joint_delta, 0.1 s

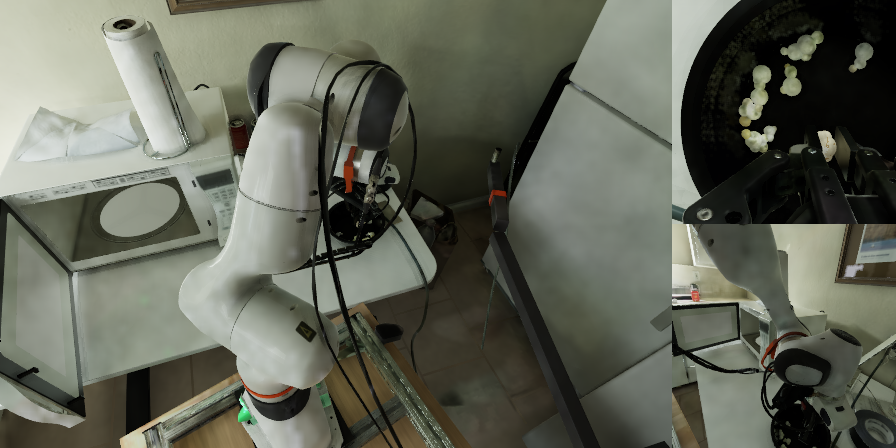R joints -61 29 10 -122 -4 145 24, 341 -412 33, -4 12 -99, 96 29 -1, 18. Camera -275 27 862, 58 -34 -74, -51 -86 0

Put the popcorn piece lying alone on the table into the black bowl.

R500496500498500499500499
